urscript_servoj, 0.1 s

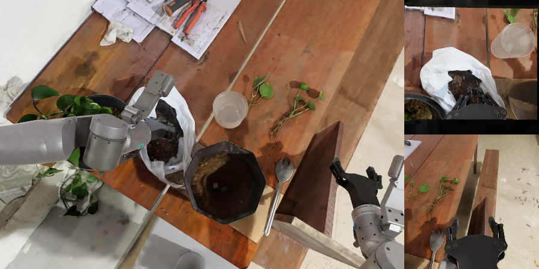R joints -8 21 0 -125 29 62 -10, 463 -239 124, 79 10 -60, 13 -99 1, 72. L joints -82 74 101 -130 -127 19 56, 381 216 106, 49 -9 -87, -6 -100 7, 13. Camera 218 43 751, 26 12 -96, 41 -91 0
servoj([-0.1413, 0.3611, -0.0087, -2.1835, 0.5121, 1.0852, -0.1824]) # right
rq_move(0) # right
servoj([-1.4247, 1.2947, 1.7676, -2.2715, -2.2252, 0.3376, 0.9779]) # left
rq_move(210) # left

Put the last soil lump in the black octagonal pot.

servoj([-1.5119, 1.3265, 1.7051, -2.2710, -2.2579, 0.5777, 0.8197]) # left
rq_move(255) # left
